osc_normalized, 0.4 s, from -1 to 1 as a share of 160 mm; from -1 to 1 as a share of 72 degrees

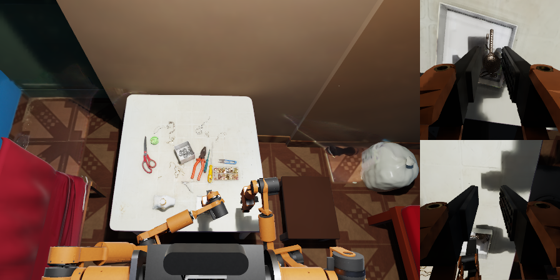R 316 -180 144, 0 0 -100, -100 -9 0, 23. L 343 -22 55, 12 2 -99, 16 -99 0, 21. Camera 29 6 1496, 42 -2 -91, 0 -100 2

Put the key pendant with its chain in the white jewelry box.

[0.000, 0.000, 0.000, 0.000, 0.000, 0.000, 0.32, 0.077, 0.000, -0.189, -0.010, 0.079, -0.022, 0.43]
